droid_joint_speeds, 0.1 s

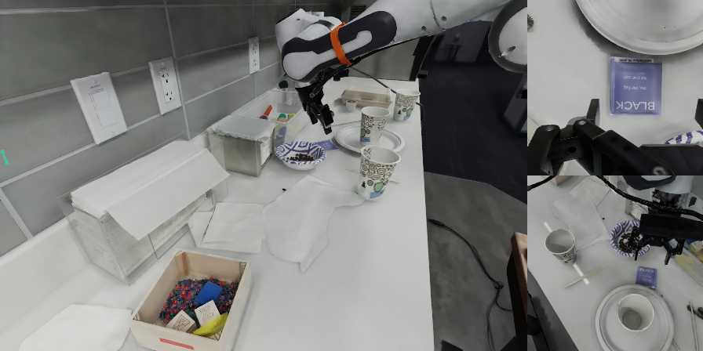R joints -10 50 -10 -61 -12 101 -64, 674 -279 71, -25 -29 -92, -77 64 1, 89. Camera 402 504 413, 45 -71 -54, -85 -53 -1

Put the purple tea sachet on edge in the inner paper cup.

[-0.03, 0.10, -0.02, -0.17, 0.01, 0.23, 0.11, 0.00]
